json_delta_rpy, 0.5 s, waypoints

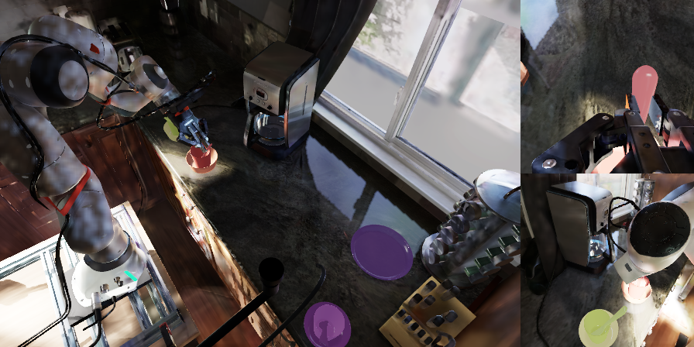R 398 151 135, 24 -66 -71, -93 -38 3, 18. Camera 107 -614 915, 37 54 -76, 82 -57 0

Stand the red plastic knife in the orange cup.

{"arm": {"position": {"x": 10.5, "y": 10.5, "z": -2.0}, "rotation": {"roll": 0.9, "pitch": -1.2, "yaw": 2.1}, "grip": 0.00}}
